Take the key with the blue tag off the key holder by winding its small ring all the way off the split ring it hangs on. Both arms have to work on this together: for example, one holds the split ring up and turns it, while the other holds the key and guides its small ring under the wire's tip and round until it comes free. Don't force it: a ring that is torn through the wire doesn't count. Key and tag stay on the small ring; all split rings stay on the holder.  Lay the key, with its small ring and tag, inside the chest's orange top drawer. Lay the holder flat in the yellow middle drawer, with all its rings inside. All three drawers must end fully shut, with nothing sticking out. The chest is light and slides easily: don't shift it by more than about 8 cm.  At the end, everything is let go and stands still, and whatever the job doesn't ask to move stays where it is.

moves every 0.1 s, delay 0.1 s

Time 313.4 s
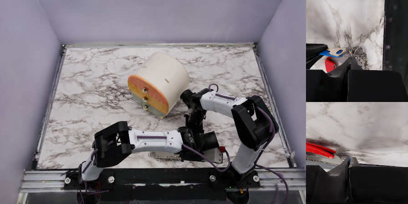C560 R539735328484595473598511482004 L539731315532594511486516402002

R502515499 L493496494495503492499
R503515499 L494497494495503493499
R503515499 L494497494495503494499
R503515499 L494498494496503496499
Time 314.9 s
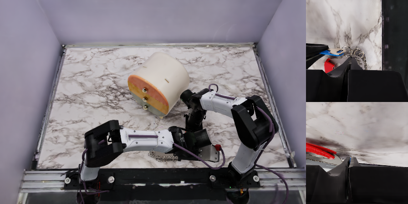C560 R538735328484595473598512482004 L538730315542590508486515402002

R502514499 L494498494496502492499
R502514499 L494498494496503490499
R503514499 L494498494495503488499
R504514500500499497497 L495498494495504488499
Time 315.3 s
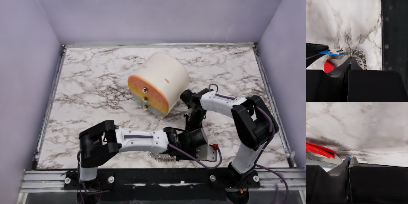C560 R538735328483595472598512482004 L537729315549587507486516402002

R504514499500499497497 L496499494495504487499
R504514499500499496497 L497499494495504487499
R504514499501499496497 L497499494496504489499
R505514500501499496497 L497498494496503491499
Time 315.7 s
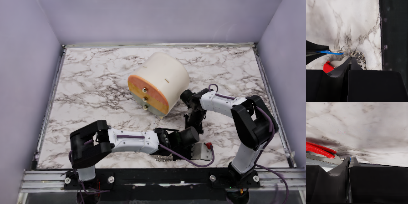C560 R538735328482594472597513481004 L536729315560580504487515402002

R505514500501499496497 L497499494496503494499
R505514500501499496497 L498499494497503496499
R505514500501499496497 L498499494497503497499
R505514501501499496497 L498499494497502498499
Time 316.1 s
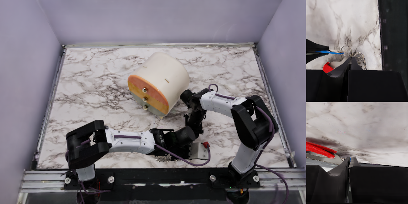C560 R538735328482594472597513481004 L536729315564577503487515402002

R505514501501499496497 L498499494497502498499
R505514500501499496497 L497498494497502499499
R505514500501499496497 L497498494497502498499
R505514500501499496497 L497498494497502498499
R505514501501499496497 L497498494497502498499
R505515500501499496497 L497498494497503498499
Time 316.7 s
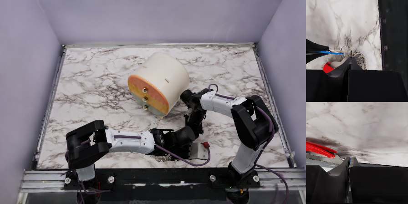C560 R538735328482594472597513481004 L536729315564577503487515402002

R505516500501499496497 L497498494497503498499
R505516501501499496497 L497497494497503497499
R505517501501499496497 L497497494498503497499
R505518501501499496497 L497496494498503497499
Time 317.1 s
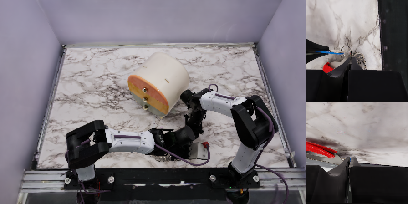C560 R538735328482594472597513481004 L536729315565576502487514402002

R505518501501499496497 L497496495498502497499
R505519501501499497497 L498495495497502497499
R505518501501499497497 L498495495497502497499
R505518501502499497497 L498495495497502497499
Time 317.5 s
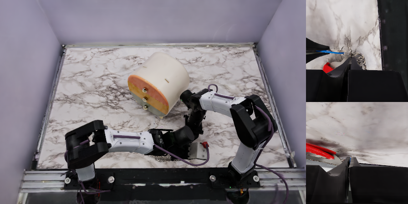C560 R538735328483594471597512481004 L536729315565576502487514402002

R504518500502499497497 L498495495498502497499
R504518500502498497497 L498495495498502497499
R505517501502499496497 L498495495498502497499
R505517501502499496497 L498495495498502497499
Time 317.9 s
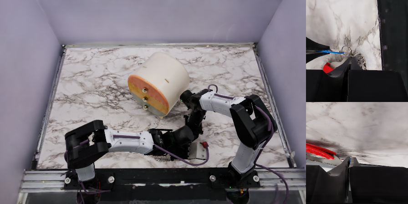C560 R537736328482594471597513481004 L536729315566575502486514402002

R505517501502499496497 L498495495498502497499
R505517501502499496497 L498495495498502497499
R506517501502499496497 L498495495498502497499
R506517501502499496497 L498495495498502497499
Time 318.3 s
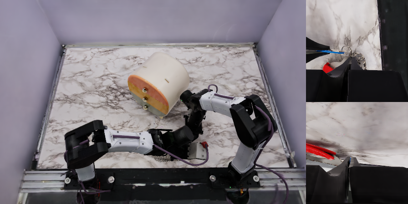C560 R537736328482594471597513481004 L536729315566575502487514402002

R505517501502499496497 L498495495498502498499
R504517501502499496497 L499495495498502498499
R503517501502499496497 L498495495498502498499
R503517502502499496497 L499495495498502498499
R502517502502499496497 L499495495498502498499
R501517502502499496497 L499495495498502498499
R501517503502499496497 L499495496498502498499
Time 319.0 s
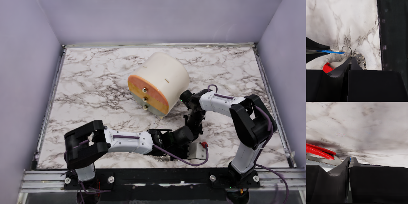C560 R537736328482594471597512481004 L536729315566575501486514402002

R500516503502499497497 L499494496498502498499
R500516504502500497497 L499494497498502498499
R500515505503500497497 L500495497
R500515505503500497497 L500495498
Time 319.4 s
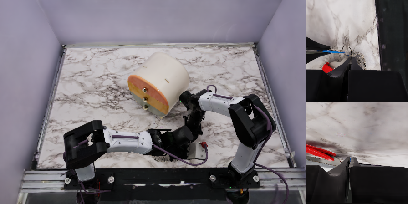C560 R537736327483594470598512482004 L535729314566575500486513402002

R500515505503500497497 L501496498
R501515506503500497497 L501496498
R501515506503500497497 L501496498
R501515506503500497497 L501496498
R501515506503500497497 L501496498
R501515506503500497497 L501496498
R501515506503500497497 L501496498
R500515506503499497497 L501496498
R500515506503500497497 L501496498
R500515506503500497497 L502496498
R499514507503500497497 L503496498500501499499
R499514507503499497497 L504497498
R499514507503499497497 L505497498500501500499
R498513508504499497497 L505497498
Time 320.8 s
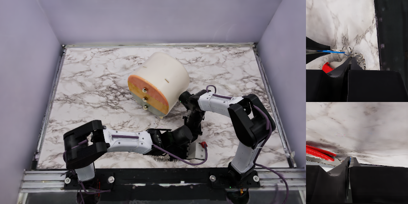C560 R537736327483594469598512481004 L535729314566575499485512402002

R498512509504499497497 L506497499501500501499
R498512509504499497497 L507497499
R499511509504500497497 L508497499
R500510510505500498497 L509496500
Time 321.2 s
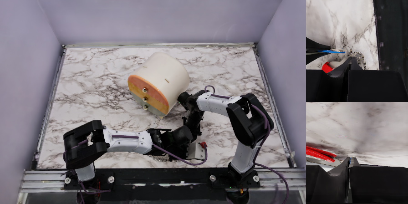C560 R536737326484593468598511482004 L535729314565576499485511402002

R500510510505500498497 L510496500
R500510510505500498497 L510496500
R500510510505500498497 L510496500
R501510510505500498497 L510496500
R501510510505500498497 L510496500
R501510510505500498497 L510496500
R500510510505499498497 L510496500
R501509509505499498497 L510497500502500502499
R501508509505499498497 L509498500502500504499
R503506508505499498497 L509500501503499508499
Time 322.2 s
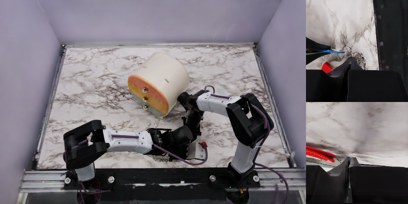C560 R536737326484593468598511481004 L534729314564577499485511402002

R504505508505499498497 L509502501504499511499
R505503507505499498497 L508504501505498514499
R505501506505499498497 L506506502505498515499
R504500505505499498497 L504506502505498514499
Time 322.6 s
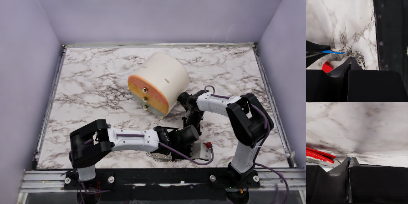C560 R536737326484594468598510482004 L535729314557582499484509402002

R503499504505499499497 L502506503505498512499
R503499504505500499497 L501507503505498511499
R503498504504500499497 L501507503505498510499
R503499503504500498497 L501509503506497512499
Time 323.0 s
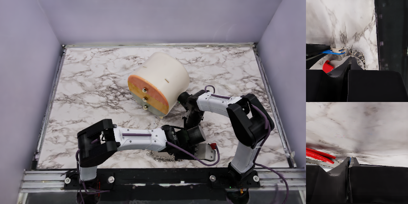C560 R537737326485594469598510482004 L536729314548588500484509402002

R503499502503500498497 L501511503506497514499
R503498501503500498497 L500512503506497515499
R503497501502500498497 L499512503506497516499
R502496500 L497512503506496517499
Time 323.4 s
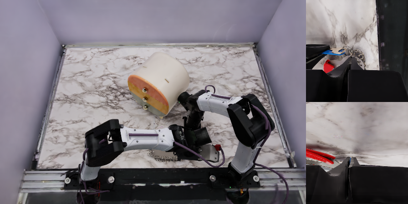C560 R538737327487595470598508483004 L538730314540592502483510402002

R501495500502501498497 L496513503506496517499
R501495500 L495513504506496516499
R500495500 L494513504506496514499
R499495500 L493511504505496512499
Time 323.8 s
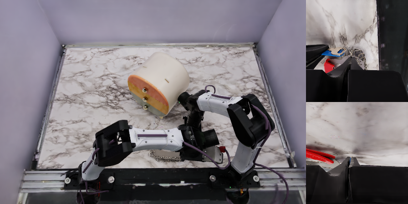C560 R538737327489595471598506483004 L539731314530595504482509402002

R499495500 L493511504505497509499
R499495500 L493511504505497508499
R499496500 L493511504505497507499
R500497499 L494511504505497507499
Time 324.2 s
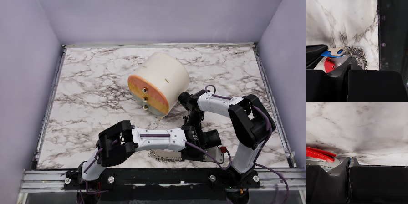C560 R538736327489595472598507482004 L539731314527596504483509402002

R500498499 L495510503504498506499
L495509503503498505499
L495506502502499503499
L495504501501499503499
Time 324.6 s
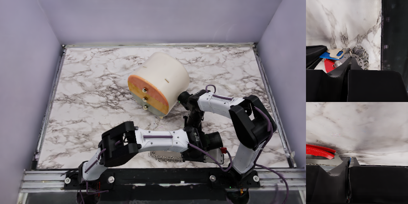C560 R538736327489596473598506482004 L539732315523597508484512402002

L495504501
L495504501
L496503501
L496502501
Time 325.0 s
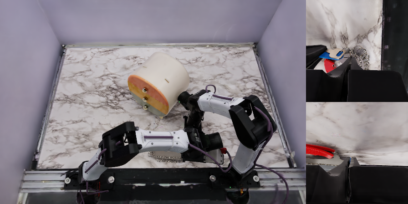C560 R538736327489596473598506482004 L538733315522597509484513402002

L496502501
L496502500
L497502500
L497502500
L498501500
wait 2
R500499498
R500500497
R500500497
R500500496
R500500495
R500501495
R500501494
R501501494
R501501494
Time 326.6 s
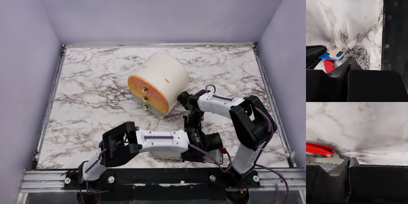C560 R538736327489596473598506482004 L538733315521597509484513402002

R502502494
R502502494
R502502494
R502502494
R502502494
R502502494
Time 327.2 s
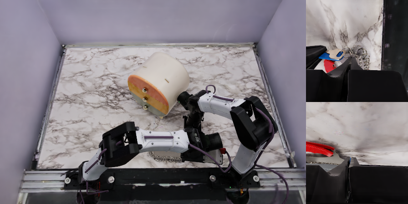C560 R538736327488596475598507482004 L537733315521597509484513402002

R502502495
R502502496
R502502497
R502501497
